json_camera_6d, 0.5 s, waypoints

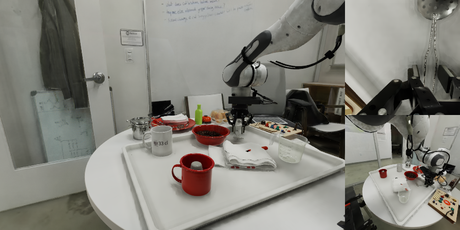R 326 80 880, -1 99 14, -96 -4 27, 30. Camera 327, -2 -97 -26
{"arm": {"position": [0.326, 0.080, 0.880], "rotation": [-0.273, 0.135, -0.952, -0.962, -0.045, 0.269], "gripper": 0.030}}

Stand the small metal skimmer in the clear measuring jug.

{"arm": {"position": [0.323, 0.083, 0.881], "rotation": [-0.292, 0.164, -0.942, -0.956, -0.055, 0.287], "gripper": 0.000}}
